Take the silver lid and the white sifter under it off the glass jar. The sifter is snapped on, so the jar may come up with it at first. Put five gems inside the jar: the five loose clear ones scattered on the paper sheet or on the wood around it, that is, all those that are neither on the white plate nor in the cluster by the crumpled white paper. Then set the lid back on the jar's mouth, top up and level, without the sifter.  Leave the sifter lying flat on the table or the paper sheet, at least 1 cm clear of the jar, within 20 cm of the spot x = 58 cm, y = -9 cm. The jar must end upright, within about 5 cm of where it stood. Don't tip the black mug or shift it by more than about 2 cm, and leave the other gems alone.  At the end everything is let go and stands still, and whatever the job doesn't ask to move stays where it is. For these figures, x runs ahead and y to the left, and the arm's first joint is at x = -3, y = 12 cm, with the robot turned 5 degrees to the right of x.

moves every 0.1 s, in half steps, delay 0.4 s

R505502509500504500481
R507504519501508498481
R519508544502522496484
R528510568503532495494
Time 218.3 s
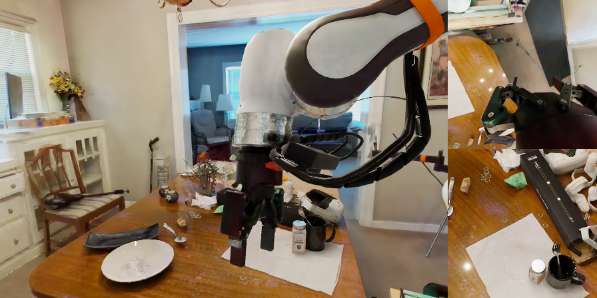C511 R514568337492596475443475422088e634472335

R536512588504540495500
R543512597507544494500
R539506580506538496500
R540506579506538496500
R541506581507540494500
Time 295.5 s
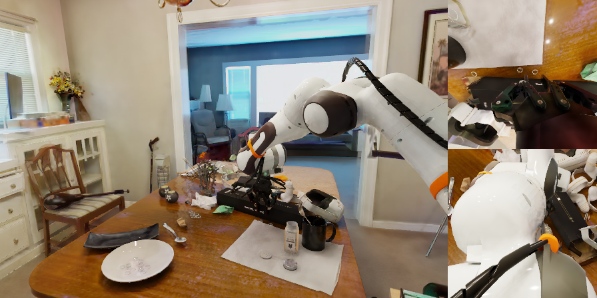C511 R541628507507600506417502555039e574511401

R483526508498506510500
R483520508496504509500
R484522506496504509500
R484522506496504509500
R484520506496504509500
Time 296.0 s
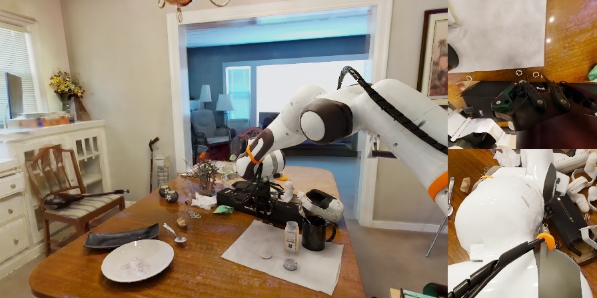C511 R541633508507600506418502557039e573514402

R484516506496502509500
R484512506495502511500
R484508506495502511500
R486506507495502511500
R486506507496502509500
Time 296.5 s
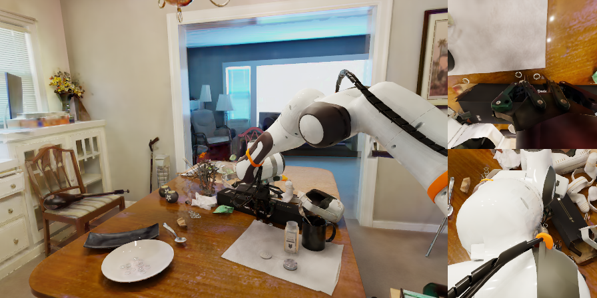C511 R541636508508600506419503558039e572516403

R489506506497500507500
R493506501
R496504498
hold
R500498496
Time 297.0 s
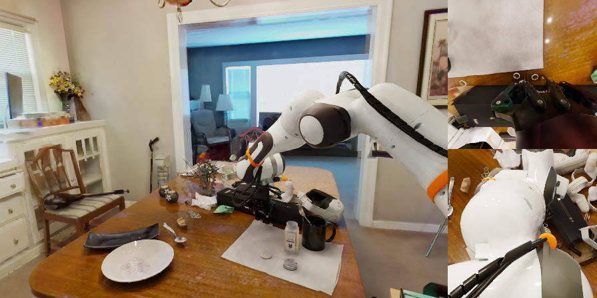C511 R540637508505600505420501560039e573517404

R500496496
R502496496
R502498496
hold
hold
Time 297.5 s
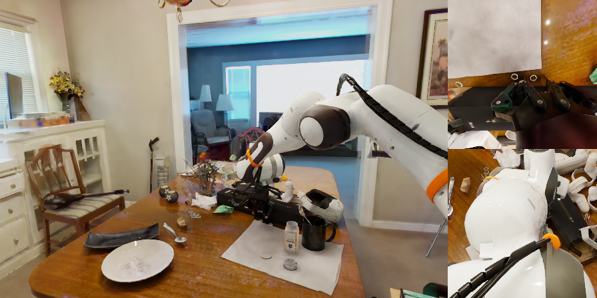C511 R539638509503600504419500559039e573518405

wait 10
R501498498500500500462
R501498498500500500462
R501498498500500500466
R501498498500500500475
R503500499500500500485
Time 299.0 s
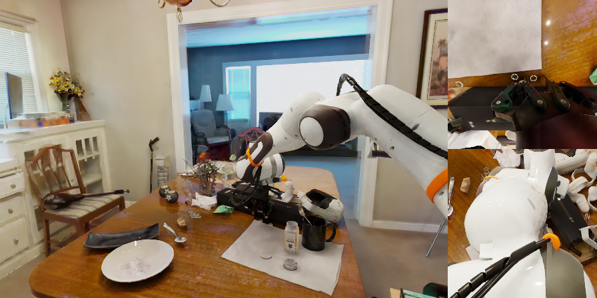C511 R539637509503600504419500559037e573518405

R503500499500500500486
R503500499500500500486
R501500498500500500486
R501500498
R501500498
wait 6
R500486500
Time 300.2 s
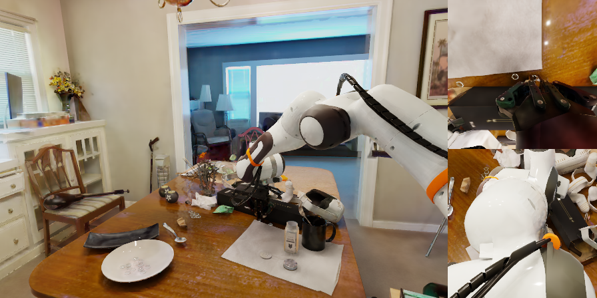C511 R539637508503600504419500559015e573517405

R499472497
R505438480
R512410461
R522382435497498501490
R530366417
R539362399496498500490
R546366389495496497490
R547398385496496498490
R546428389
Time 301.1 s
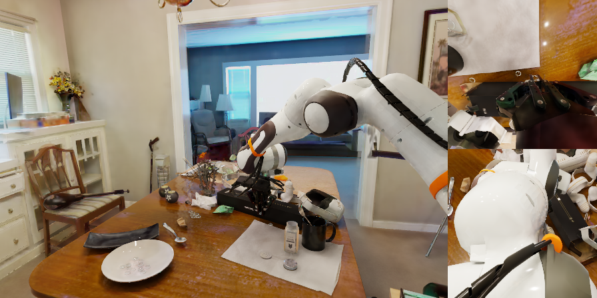C511 R540625505501600504419499559015e575508400

R546450393499498497490
R537470422
R534480428504500497490
R533486429
R534490423505502498490
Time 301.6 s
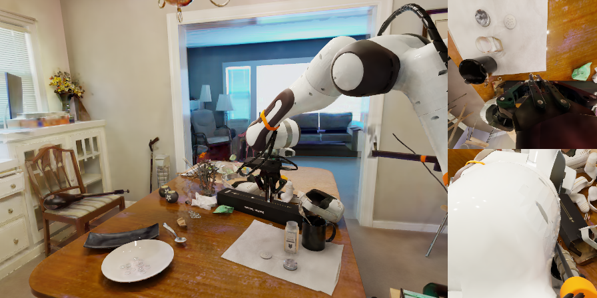C511 R546605487500600501418499557015e584488385

R528488440505502498490
R527486438505502498490
R529486438507504499490
R529488438507504499490
R523488451507504499490
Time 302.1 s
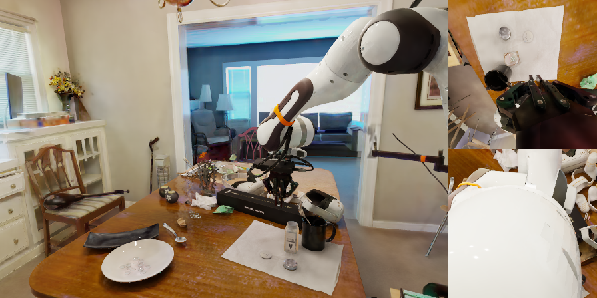C511 R552603471500600498417501555015e592480375

R518498466507504499490
R513508482510504498490
R511514492510504498490
R508516497508504497490
R505512504508504497490
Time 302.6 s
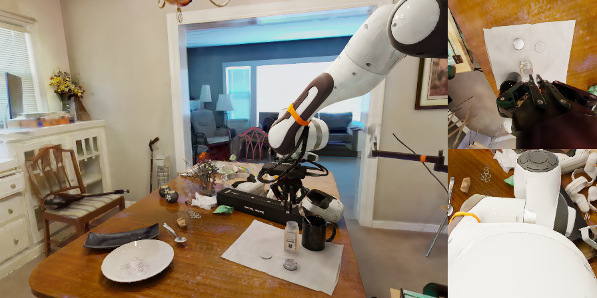C511 R557604457499600496416501554015e599475368

R501508512508506497490
R498506519510506498490
R496506522510506498490
R495508524508504497490
R495508524508504497490
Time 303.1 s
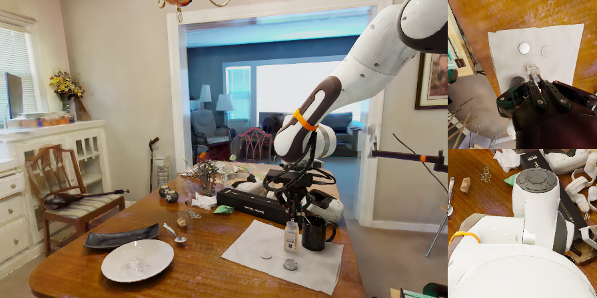C511 R559608451499600496416501554015e601474366

R494506526508504497490
R494504528508504497490
R493502530508504497490
R493500530508504497490
R493500530508504497490
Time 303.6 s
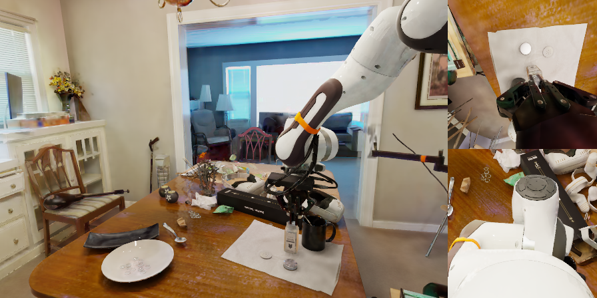C511 R560610450499600497416501554015e601474366

R494500526506504496490
R496500522504504497490
R497498516
R499498513
R501498507
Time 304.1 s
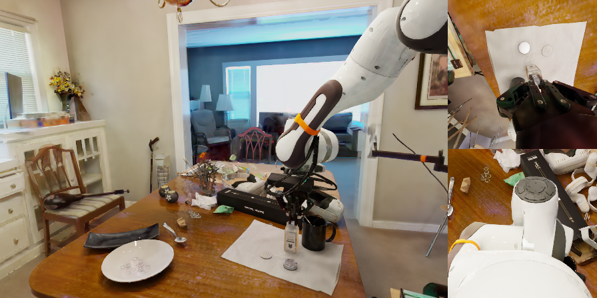C511 R559610451498600499416499555015e601474366

hold
hold
R502500496
R502498496
R502500496
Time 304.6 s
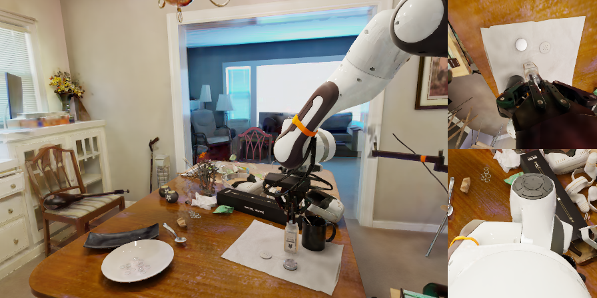C511 R558611454499600500417499556015e599475367

R502500496
R500500496
R500500496
R502498496
R502498496
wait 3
R499498497500498500518
R499498497500498500518
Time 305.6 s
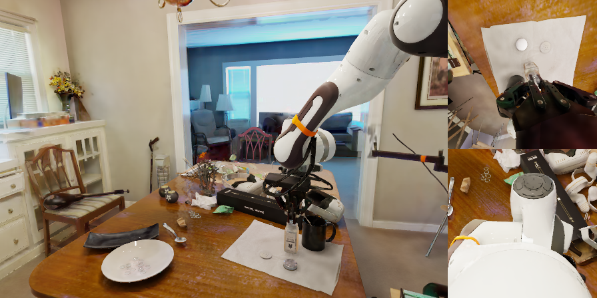C511 R559611454500600500417500556015e599475367

R499498497500500500518
R501498498500500500508
R498484499500500500506
R500472500500500500506
R497448505500500500506
R497430512
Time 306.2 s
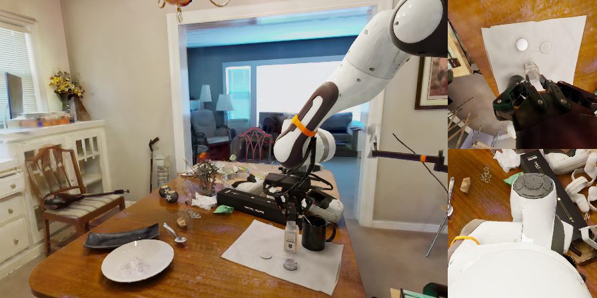C511 R559611454500600500417500556033e599475367

R490440540
R485458566503502499500
R486482562
R483504574502498496500
R480520585
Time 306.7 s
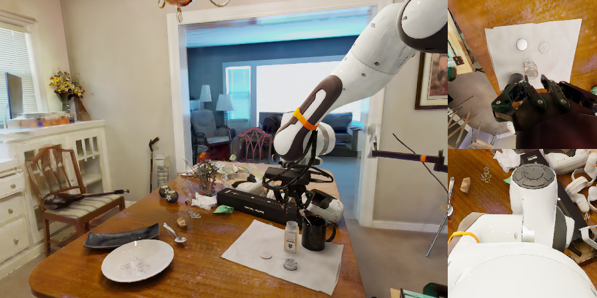C511 R559604455500600499417500555039e601474366

R476528599501496498500
R477528586
R475532590
R474536594498498499500
R469538603500496500500
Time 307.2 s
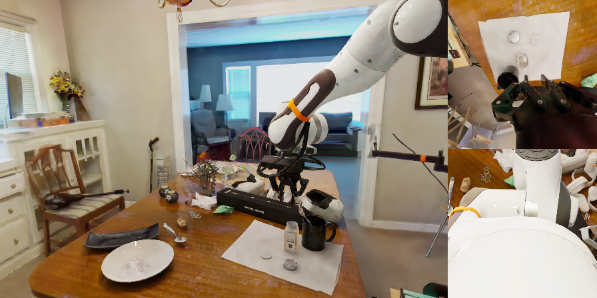C511 R556599466501600502417499555038e599475368

R473536587
R472546584
R471556586499496502500
R470562592
R474556574
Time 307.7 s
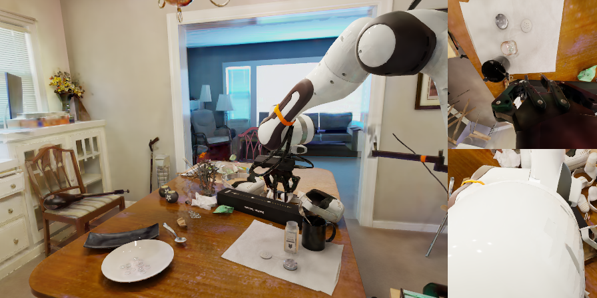C511 R554601480503600504416500555038e590482378

R476572560
R480588548
R481602544
R482586538
R484588534
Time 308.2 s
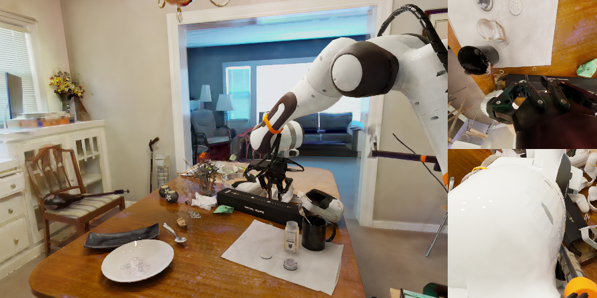C511 R551608493504600505416501554038e583490387

R485582528502498505500
R486580524502498505500
R488574521501498507500
R489562519501498507500
R489554519503498508500
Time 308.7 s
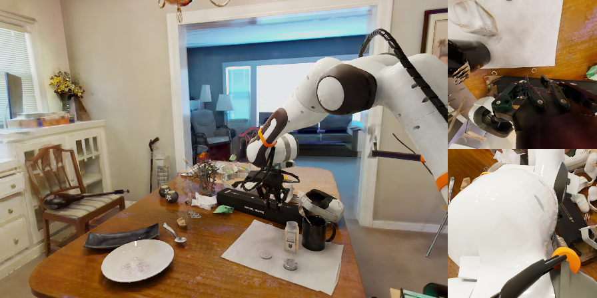C511 R550620497506600503416503554038e579499394

R489546519502498510500
R488544516500498509500
R489542515500498509500
R489538515501500507500
R489538515503500508500
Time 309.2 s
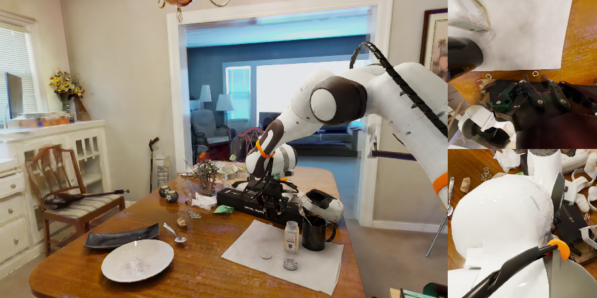C511 R550629498507600504416503554038e576504397

R489538515503500508500
R489538515500500509500
R490534513500500509500
R490528513500500509500
R490524513501498507500
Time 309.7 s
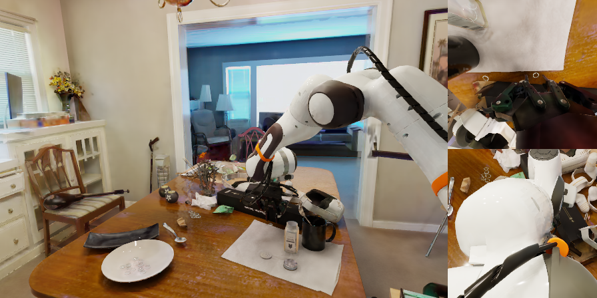C511 R550633499506600504415503553038e576506399

R490522513501498507500
R488522512501498507500
R490522511501498507500
R493522510501500507500
R497516507
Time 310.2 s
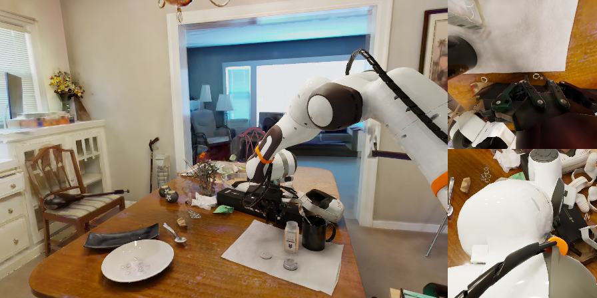C511 R550634499506600504416503554038e576507399

R497508505
hold
R496496500
R497496496
R500498496
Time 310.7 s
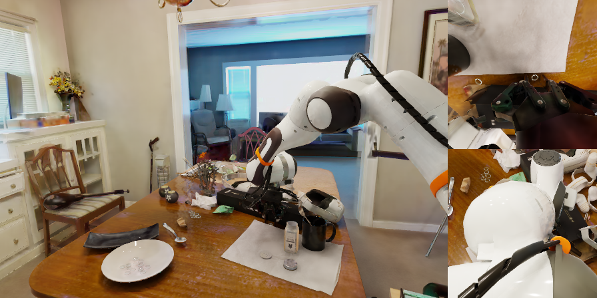C511 R549637500503600504415500553038e576508401

R502498496
R502498496
R502498496
R502498496
R502498496
R502498496
R502498496
R502498496
R502498496
R502498496
R502498496
R502498496
R502498496500500500462
R502498496500500500462
R502498496500500500466
R502498496500500500476
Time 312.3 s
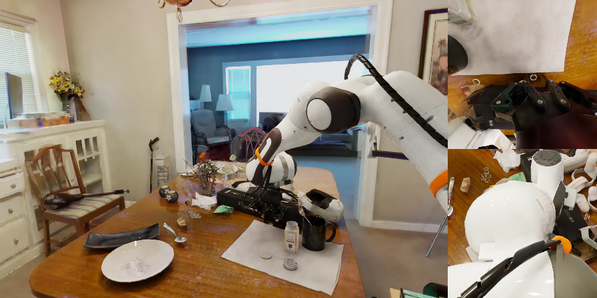C511 R549637501502600504415500553038e576509401

R502498496500500500485
R501498498500500500486
R501498498500500500486
hold
hold
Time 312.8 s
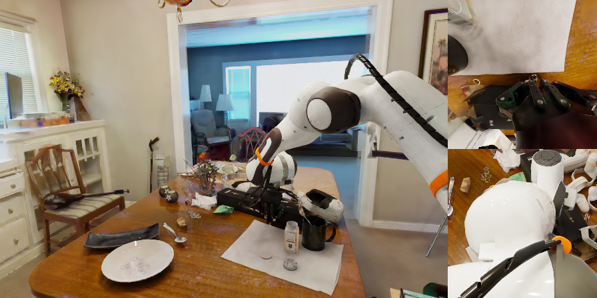C511 R549637501502600504415500553015e576509401

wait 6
R500492500500496500490
R500482500500492500490
R502468496500486500490
R502456490498484499490
R505454485499478497490
R508456479497476496490
R514444467495466496490
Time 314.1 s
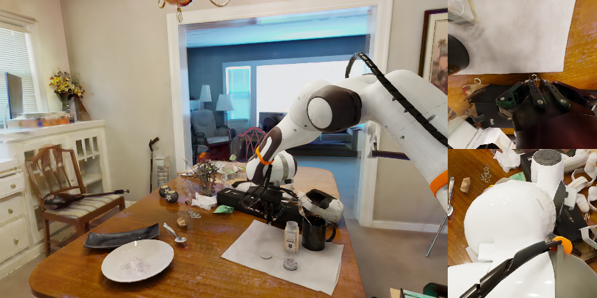C511 R549636500502600504415499552015e576508400

R516432457495460496490
R518414447495454496490
R517402440495448496490
R518400433495446497490
R518402429496446498490
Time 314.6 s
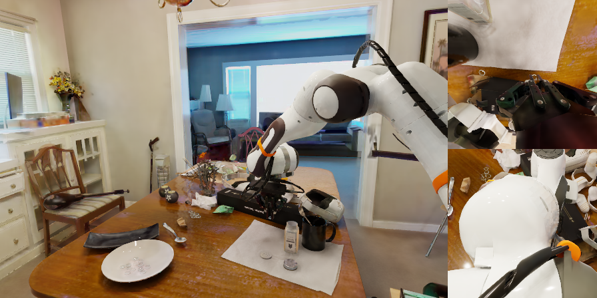C511 R548628499501600505408499540015e579502397

R520420430496450498490
R523436431497454496490
R524452430497454496490
R526460426497454496490
R528468418497452496490
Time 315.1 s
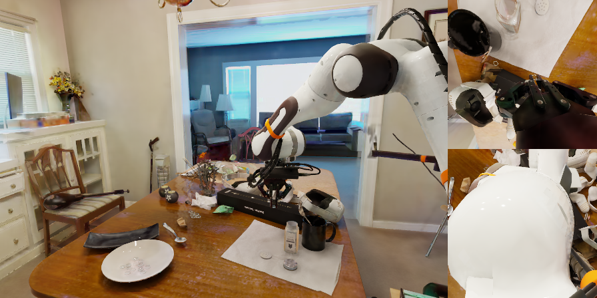C511 R550611490499600504401499510015e586490388

R531474411498452495490
R526480430500462496490
R527484429502462496490
R527486429503460499490
R524490445504466497490
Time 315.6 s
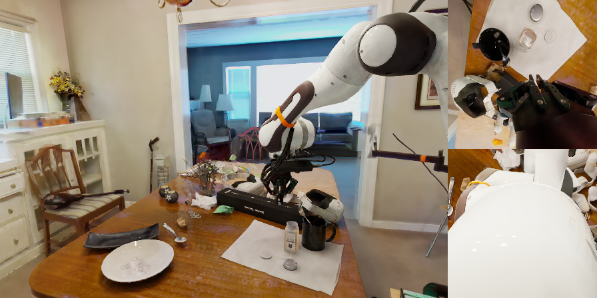C511 R553604476499600501402499482015e593481378

R519492454505468498490
R517494464505466498490
R515500472505468498490
R514504480505472498490
R511512490505476498490
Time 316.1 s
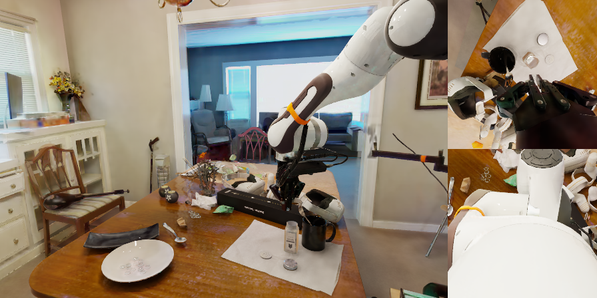C511 R556603461499600498408499461015e599475370

R508516497505478498490
R505518504505480498490
R503516508505482498490
R501514512505484498490
R499510515505488498490
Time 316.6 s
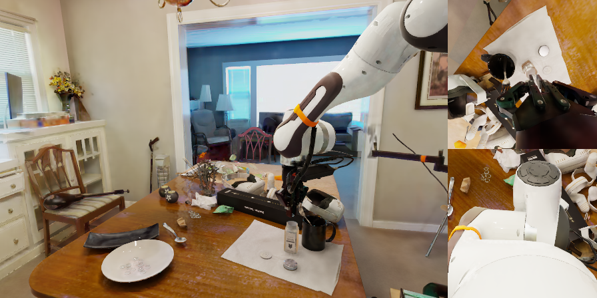C511 R558605454499600497415498447015e602474366

R498512519505490498490
R499514522505490498490
R498518523504488500490
R498516523504490500490
R498512523503494499490
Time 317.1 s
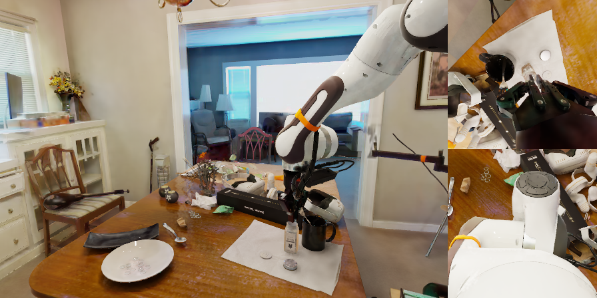C511 R559608451500600498420498440015e602474366

R495508524
R495506524
R495504524
R494504526
R495502524
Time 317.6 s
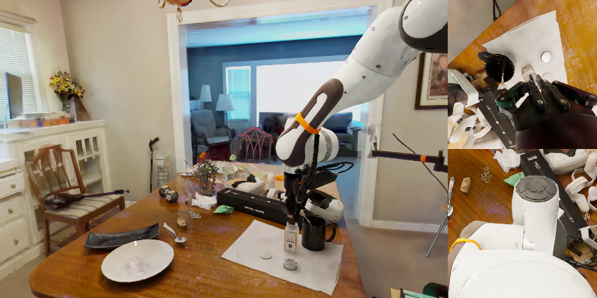C511 R560610451500600498423499437015e602474366

R495502520
R495500515
R496500509
hold
hold
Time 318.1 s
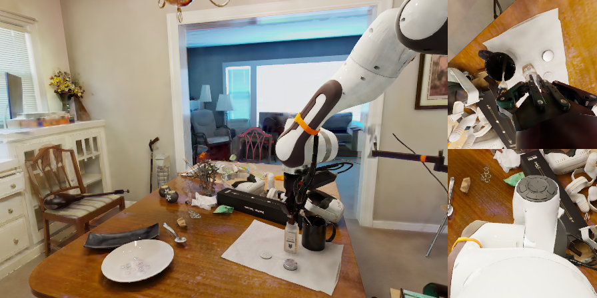C511 R560610453500600499423499436015e601474367

hold
R502498496
R502498496
R502498496
R502498496
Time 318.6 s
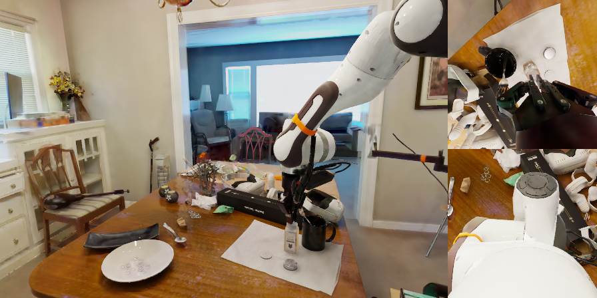C511 R559611454500600499423500436015e600475369

R502498496
R502498496
R502498496
R502498496
R502498496
R502498496
R502498496
R502498496
R502498496
R502498496500500500518
R502498496500500500518
R502498496500500500518
R502498496500500500508
R501490498
R503480499
R502470501503490499500
R503464504503482499500
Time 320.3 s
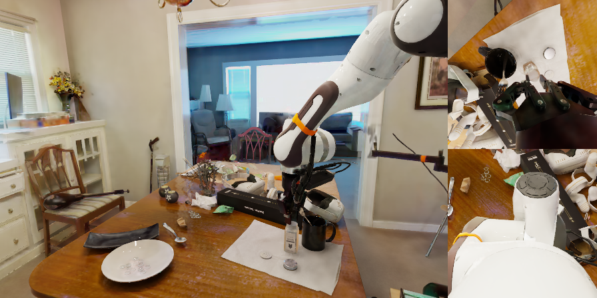C511 R559611454500600499423499436033e600475368

R503452508501466498500
R503442512501456498500
R506436520501450498500
R511434529502448496500
R515448534502454496500
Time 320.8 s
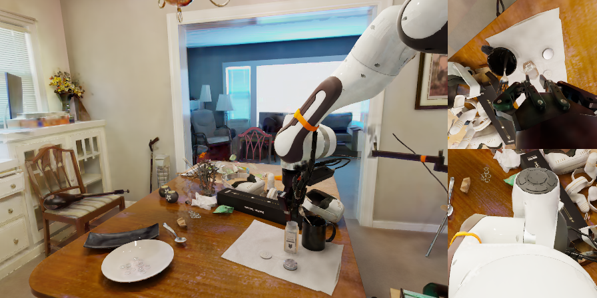C511 R559606454500600499427499432032e602474366

R517462534502460496500
R517476534502460496500
R517486534502456496500
R520490538500450496500
R524494542500446496500
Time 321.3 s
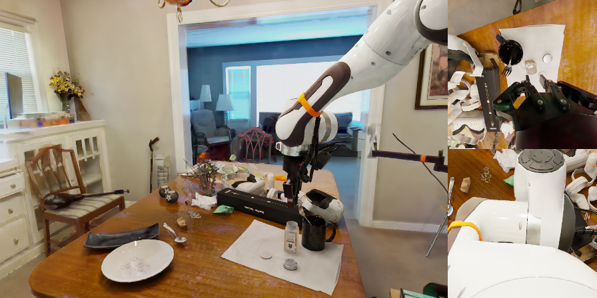C511 R560596456500600500449500414032e606472362

R530496549502444496500
R532502555502444496500
R534506560500444496500
R533508562501444494500
R530510563501444494500
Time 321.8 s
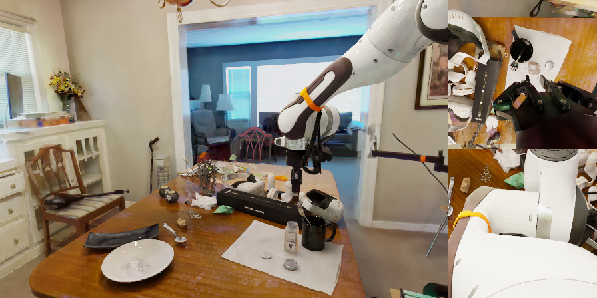C511 R564592459501600500476500403032e607472362

R530510563500444496500
R528512562500444496500
R528512562500444496500
R524514558500444496500
R519518553500444496500
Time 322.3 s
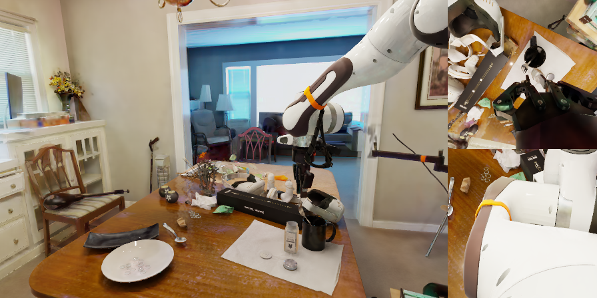C511 R571591466502600502511502401032e607473364

R514520546499448497500
R511520543499452497500
R512526541499458497500
R512532541501462498500
R512548541500460500500
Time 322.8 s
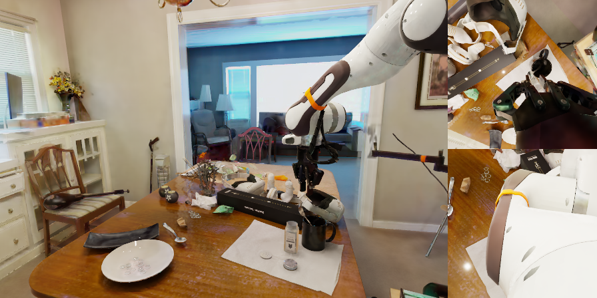C511 R576591473503600503545501410032e606474368

R510556540500458500500
R504556539502464501500
R499554535504470502500
R492548532504474502500
R490544526504478502500
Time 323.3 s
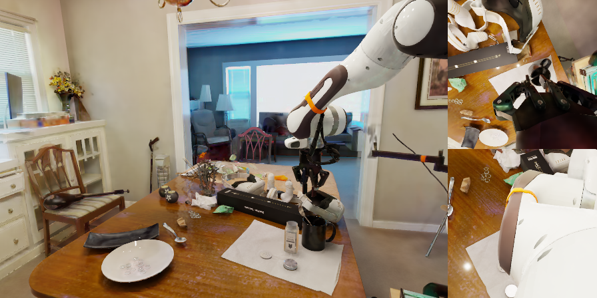C511 R580595475504600502567499426032e605475371

R489540524503480504500
R490536522503484504500
R491532520503488504500
R491532520503488504500
R491532520503488504500
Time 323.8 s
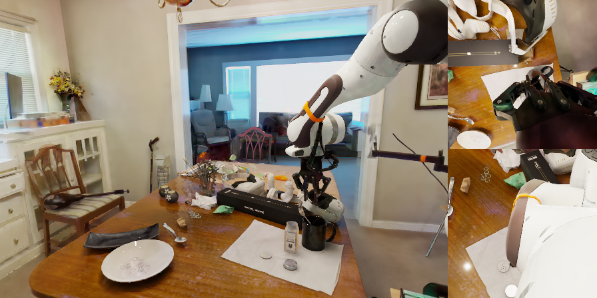C511 R582602477505600503579498439032e603477375

R491530518503490504500
R491526518505492504500
R490522517505496504500
R490520517505498504500
R489518515
